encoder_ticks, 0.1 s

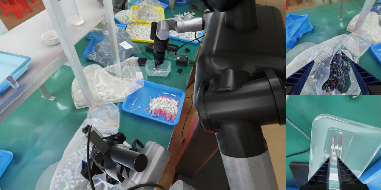R joints -20 -58 22 -91 -59 76 75, 332 -377 34, 0 0 -100, -55 84 0, 20. L joints 25 37 27 -141 56 60 97, 337 329 234, 77 -20 -61, -27 -96 -2, 103. Camera 99 483 819, 23 -59 -77, -93 -36 0
1820,1386,2301,1017,1380,2912,2900,20,2334,2470,2353,440,2684,2730,3156,103

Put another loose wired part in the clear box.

1821,1373,2293,991,1370,2928,2912,20,2334,2470,2353,440,2684,2730,3156,103
